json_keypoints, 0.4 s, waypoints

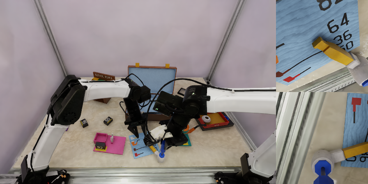R 99 -86 132, -11 25 -96, 93 36 -1, 21. L 180 2 76, -49 -30 -82, -7 -92 38, 33. Camera -172 28 638, 76 -1 -65, -1 -100 1
{"right": {"points": [112.8, -116.2, 247.8, 80.5, -93.2, 132.7, 118.4, -78.8, 132.1]}, "left": {"points": [238.9, 38.2, 174.3, 178.2, -22.2, 86.1, 181.7, 27.1, 66.1]}}

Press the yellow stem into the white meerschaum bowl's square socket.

{"right": {"points": [114.6, -117.5, 234.7, 92.4, -98.4, 117.9, 111.2, -91.5, 117.2]}, "left": {"points": [240.1, 26.2, 182.9, 196.9, -34.3, 84.9, 181.7, 17.0, 75.0]}}
